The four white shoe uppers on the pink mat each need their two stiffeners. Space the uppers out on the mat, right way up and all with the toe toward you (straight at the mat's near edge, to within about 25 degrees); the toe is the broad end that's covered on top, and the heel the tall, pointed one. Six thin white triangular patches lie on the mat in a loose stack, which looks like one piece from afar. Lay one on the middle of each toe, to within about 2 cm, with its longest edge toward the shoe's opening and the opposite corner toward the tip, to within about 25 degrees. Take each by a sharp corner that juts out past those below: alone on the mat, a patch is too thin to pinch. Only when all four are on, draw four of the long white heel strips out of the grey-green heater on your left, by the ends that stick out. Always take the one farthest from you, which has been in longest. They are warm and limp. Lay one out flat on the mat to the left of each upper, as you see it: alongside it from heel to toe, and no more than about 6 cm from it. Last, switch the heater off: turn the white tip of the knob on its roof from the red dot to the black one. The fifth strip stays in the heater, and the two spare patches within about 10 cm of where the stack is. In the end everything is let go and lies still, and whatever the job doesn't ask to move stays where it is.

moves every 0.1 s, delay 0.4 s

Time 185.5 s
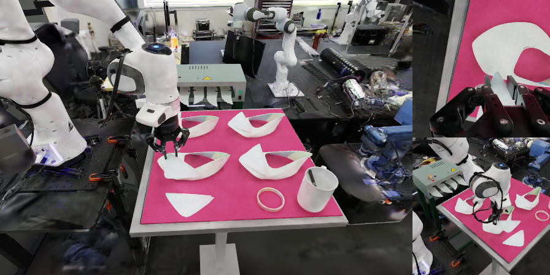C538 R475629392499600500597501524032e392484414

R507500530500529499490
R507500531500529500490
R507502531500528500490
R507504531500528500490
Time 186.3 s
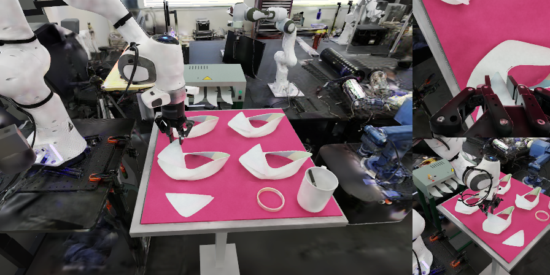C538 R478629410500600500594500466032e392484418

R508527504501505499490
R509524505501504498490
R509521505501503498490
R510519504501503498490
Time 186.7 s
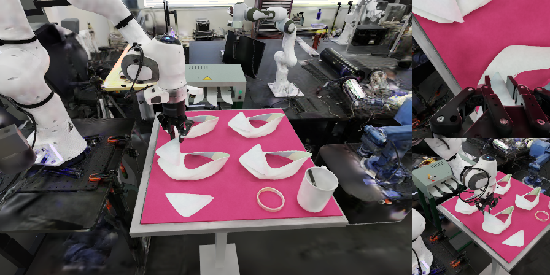C538 R477632413499600500590501456032e395485419

R510518504501503498490
R510518504501503498490
R510516503
R510513503
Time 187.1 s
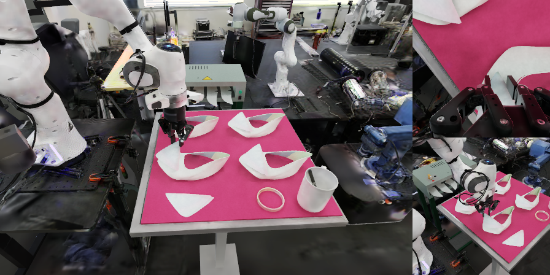C538 R477636414499600500589501454032e398487421

R510511502
R510509502
R510508502
R510508502
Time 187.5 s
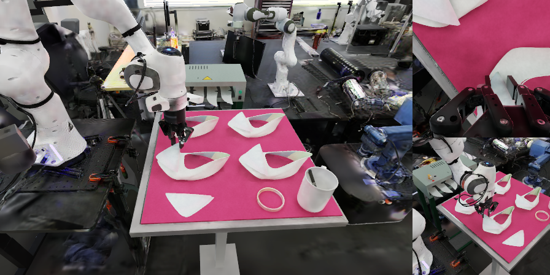C538 R477639414499600500588501453032e400487421

R509508501
R507507499
R504504498
R502501498
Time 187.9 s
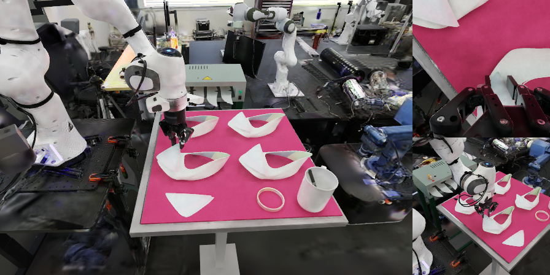C538 R478639415500600501588501452032e402488422

hold
R500498500
R499498501
R498498501
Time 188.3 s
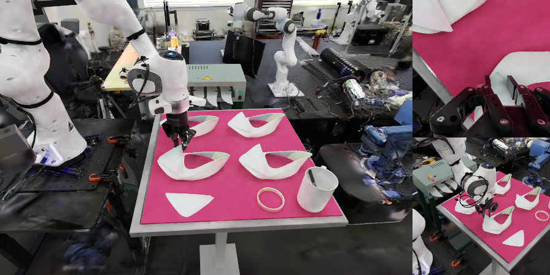C538 R480642415500600501587500451032e404489422

R498498501
R498498501
R498498501
R498498501
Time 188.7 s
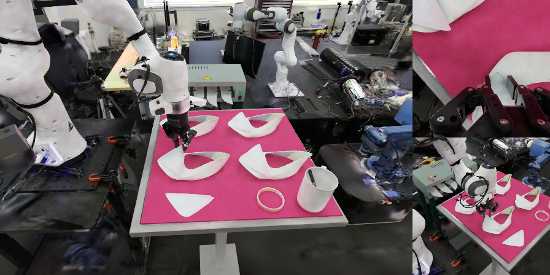C538 R480642415500600501588500452032e404489422

R498498501
R498498501
R498498501
R498498501
R498499500
R497499500
R497500500
R498500500
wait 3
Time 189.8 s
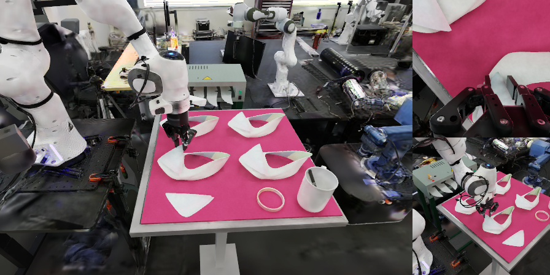C538 R480641415501600501588500452032e404489422

R500500500500500501514
R500500500500500501514
R500500500500500501514
R500500500500500501514
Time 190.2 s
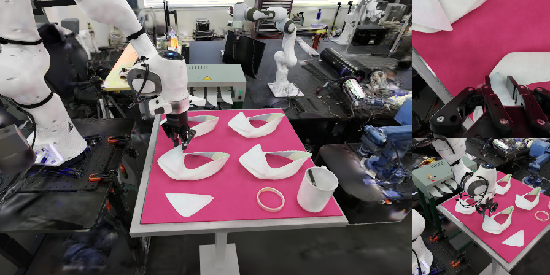C538 R480641415500600501588500452032e404489422

R500500500500500501506
hold
hold
hold
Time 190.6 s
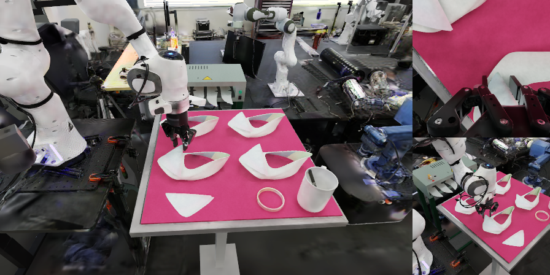C538 R480641415500600501588500452046e404489422

R502499500
R502499499
hold
hold
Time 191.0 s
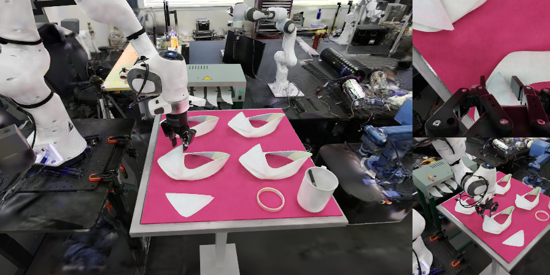C538 R479641415500600501588501452046e404489422

R500486499
R500472499499500500500
R503457504499494500500
R505448509499490499500
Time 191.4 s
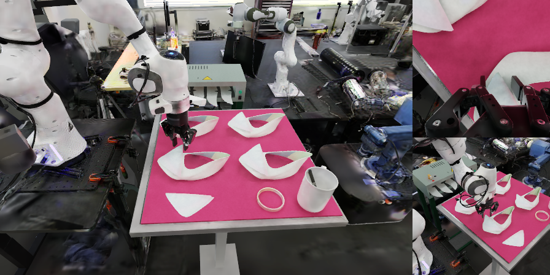C538 R480641415500600501588501452046e403489422

R507460516500484499500
R508475520500479499500
R509491522501474499500
R511501522500472500500
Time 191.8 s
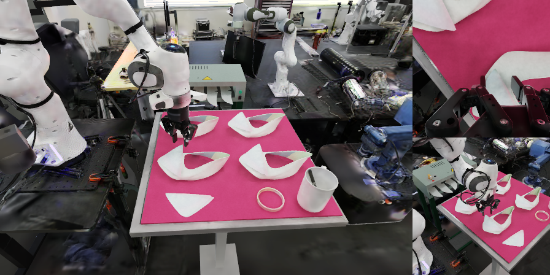C538 R481632416499600501590502456046e398487421

R513505523500472500500
R516506525501472500500
R517508525502472500500
R518509526502472500500
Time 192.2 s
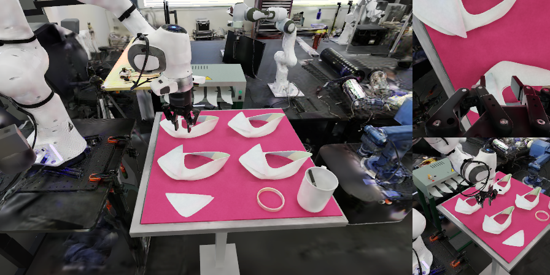C538 R483624422500600503598500478046e393484420

R518509525502472500500
R518510526501473500500
R519510526501473499500
R519510526502473499500
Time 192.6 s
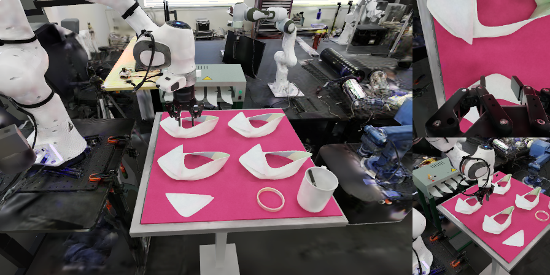C538 R487624429500600504600499507046e394485422

R518510526502472499505
R518510525502472499505
R518510525502472499500
R518510525502473499500
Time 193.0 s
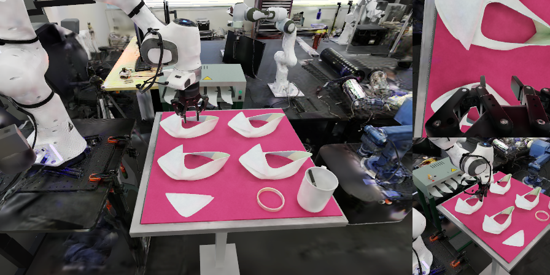C538 R491623436500600505594498534046e397486424

R519510525502473499500
R519510524502473499500
R519510524502473499500
R519511524503473499500
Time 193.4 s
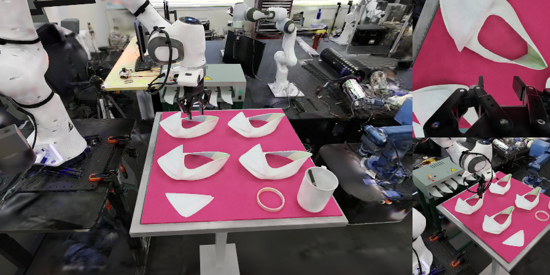C538 R495623444501600507580495560051e401488426

R519511525503473499500
R519512525503473498500
R519512525503473498500
R518512526503473498500
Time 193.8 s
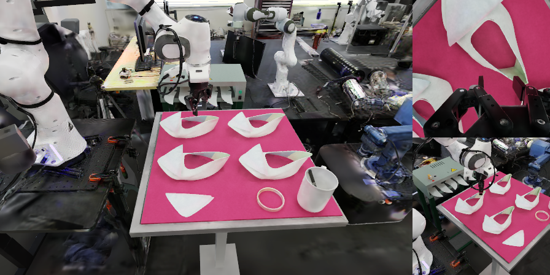C538 R499623450500600509563493578051e403489427

R518511526503473498500
R519511526503473498500
R519511526503473498500
R519512526503473497500
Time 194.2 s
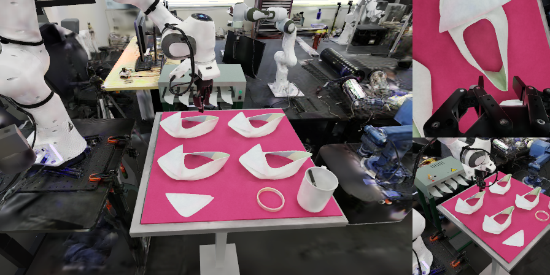C538 R503623458500599511535490593051e407492429

R519512525503473497500
R519513525502473497500
R519513525502473497505
R519512525502472497505
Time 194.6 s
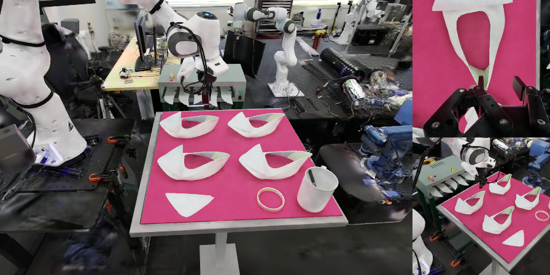C538 R507623465500599513507487599051e411494430

R520513525502472496500
R520513524502472496500
R520513523501472496500
R520513523501472496500
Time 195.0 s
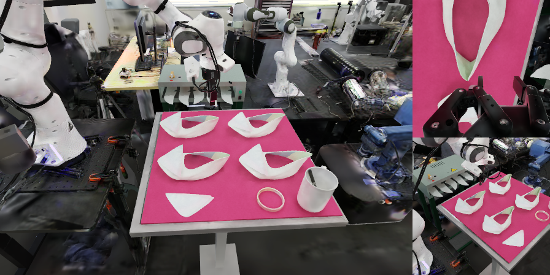C538 R511623472500599516479485597056e414497431

R521513524502473495500
R521513525502473495500
R521513524502473495500
R520513524502472495500
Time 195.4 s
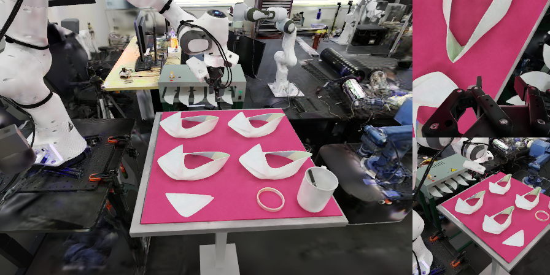C538 R515623479500598517452485587056e418500431

R520513525502472495500
R521513525502473495500
R521513526502473495500
R521514526502473494500
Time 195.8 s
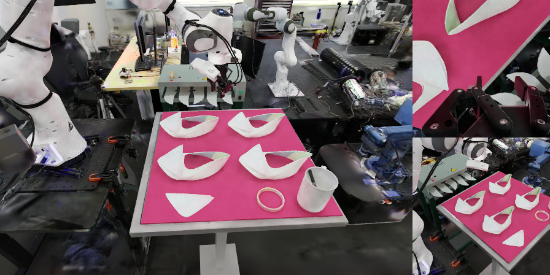C538 R519622487500598519430486570056e422504432

R521514526502473494500
R521514526503473494500
R521513526503473494505
R522513526503473494505
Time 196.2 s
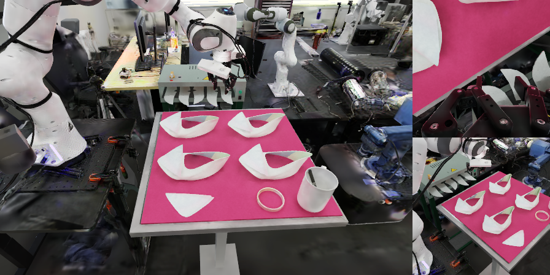C538 R523622494500598521412490547056e426508433

R522513526503473494500
R522514526503473494500
R521526529503475494500
R521536530503477494500
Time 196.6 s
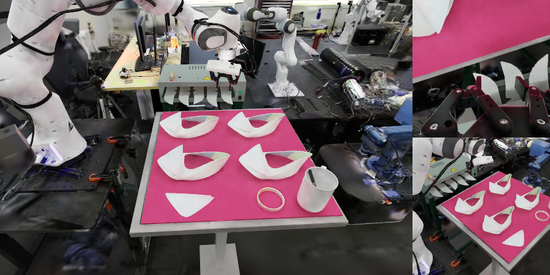C538 R527622501500598522402495521061e430513434

R517538525503483495500
R514541521502489497500
R511539517501494498500
R510536514501497498500
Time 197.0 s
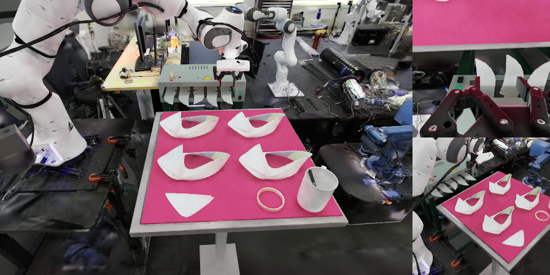C538 R531624508499597524400501494061e434519435

R509533513
R509529511
R509526510501500497500
R509524509501500497500
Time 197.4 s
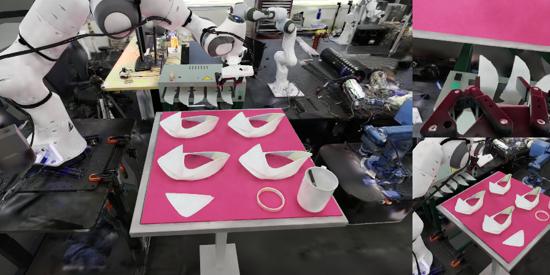C538 R533632512498597525401501485061e438526437

R509524509501500497500
R509524509501500496500
R509524509501500496500
R509522508501500496500
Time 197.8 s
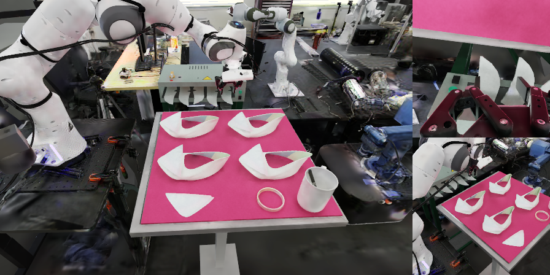C538 R533637513497597525401501484061e439530438

R509519507501500496500
R509517505501500496500
R509515505501500497500
R509515505501501497500
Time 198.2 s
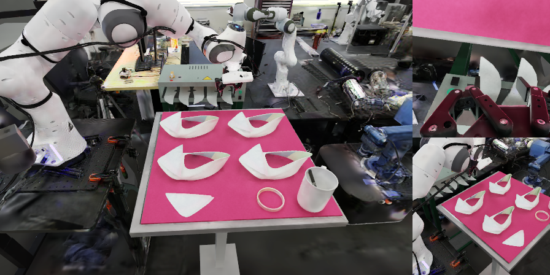C538 R533639514496597525401501483061e440532439

R508515505501501497500
R507514504501501497500
R504510503
R503505502
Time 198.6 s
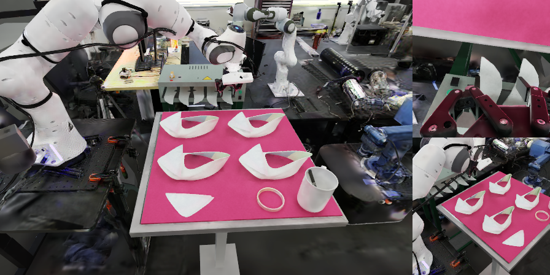C538 R533640514497597525401501483061e440533439

hold
R501497499
R500497499
R499498498
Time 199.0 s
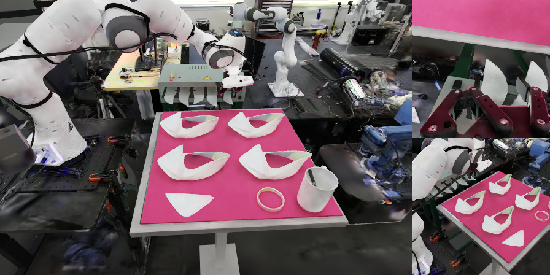C538 R535644516499597526402504483061e441536440

R498499498
R497499498
R497499498
R497499498
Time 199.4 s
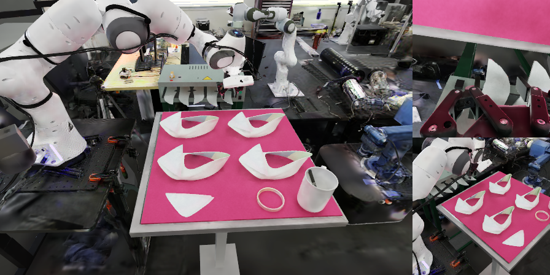C538 R536644516500596526402505483061e441536440

R497499498
R497499498
R497499498
R497499498
R497499498
R497499499
R498499499
R499499499
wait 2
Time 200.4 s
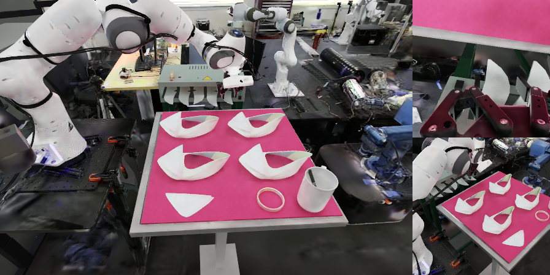C538 R535644516500597526401504484061e441536440

hold
hold
R500514504500498500500
R500528509500497500500
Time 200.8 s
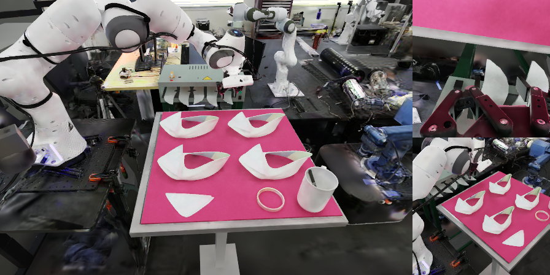C538 R535644515500597526401504484061e441536440

R500532510
R502532511
R508523510
R512514509
R513507508502499498500
R513505507502499498500
R512505507
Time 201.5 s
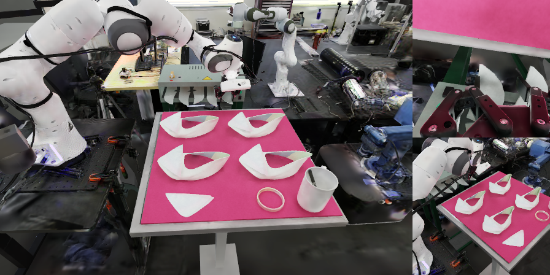C538 R531651516497597524402502482061e441538441

R510506506
R509506506502499499460
R508504504502499499460
R507500503501499499460
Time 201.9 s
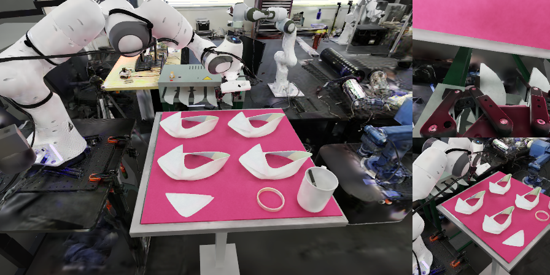C538 R532651517498597524402502482061e442540442

R504498502501500499460
R501497501501500500460
R499497501500500500460
R498498500500500500460
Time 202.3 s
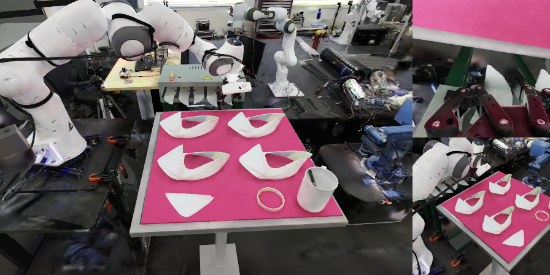C538 R534654518499597525402504481042e442543442

R497498500
R497499500
R497499499
R497499499
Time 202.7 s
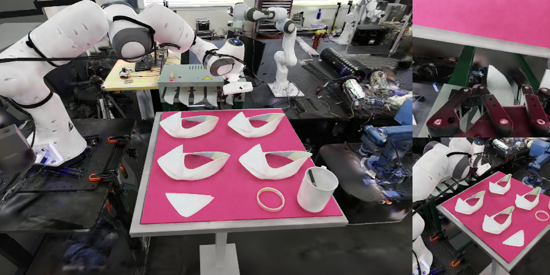C538 R535653518499597525402504481042e443543442

R498492487
R498485475
R498469460
R498455448
R495439450
R491429456
R489421469
R488418480
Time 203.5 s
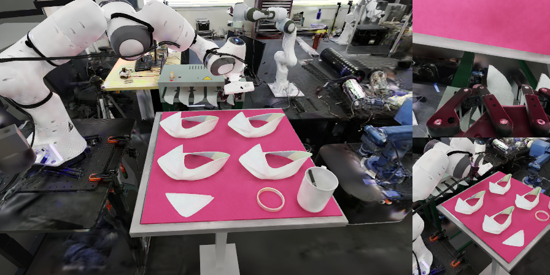C538 R537648511500597525402505482042e442538439

R488417488
R488419492
R487422493500501503490
R488423493501501503490
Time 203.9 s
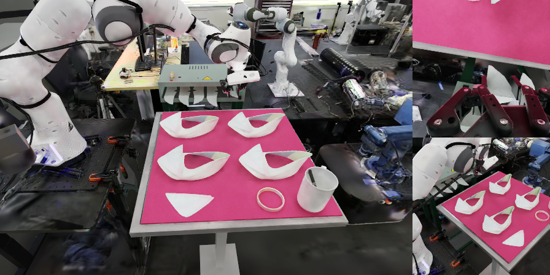C538 R538631503501597525402506481042e439527432

R490423494501502504490
R492422495501502504490
R494444497501502503490
R495467499502502503490
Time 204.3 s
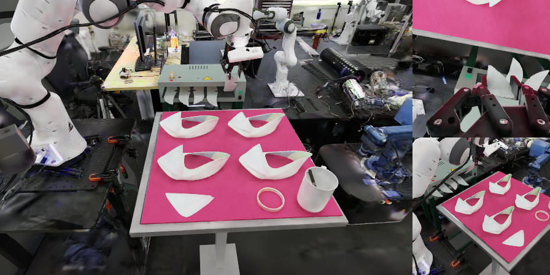C538 R538607501502597524402507480042e433516430

R495487500502502503490
R495498501502503504490
R496499501502503504490
R496499501502503504490
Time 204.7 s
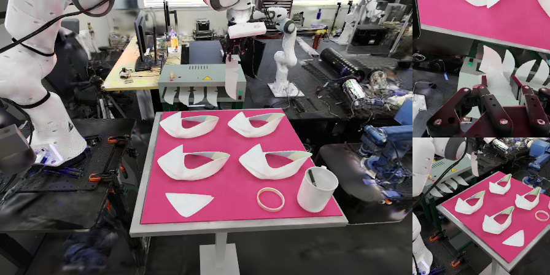C538 R537585499502597524402507479042e429510429

R498499501502502503490
hold
R501498500
R502499501
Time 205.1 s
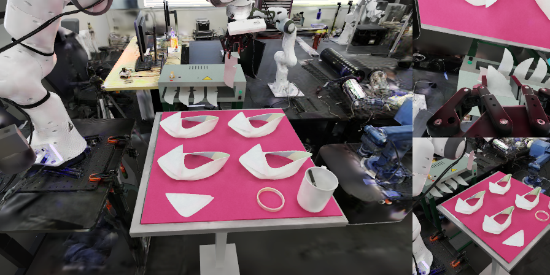C538 R535585499500597524402505480042e428509429

hold
hold
hold
hold
